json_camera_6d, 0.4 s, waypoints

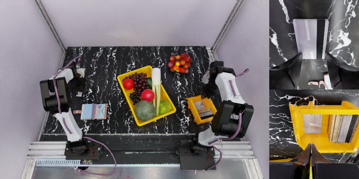R 397 45 942, 25 44 87, 24 84 -49, 0. L -356 20 1087, 1 31 95, 100 7 -3, 49. Camera 963, -1 -50 -86
{"right": {"position": [0.397, 0.045, 0.942], "rotation": [0.938, -0.331, -0.101, 0.243, 0.837, -0.491], "gripper": 0.000}, "left": {"position": [-0.356, 0.020, 1.087], "rotation": [0.074, -0.947, 0.313, 0.997, 0.067, -0.034], "gripper": 0.049}}

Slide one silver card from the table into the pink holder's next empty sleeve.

{"right": {"position": [0.397, 0.045, 0.942], "rotation": [0.938, -0.331, -0.102, 0.242, 0.837, -0.491], "gripper": 0.000}, "left": {"position": [-0.361, 0.016, 1.077], "rotation": [0.084, -0.933, 0.349, 0.996, 0.074, -0.043], "gripper": 0.065}}
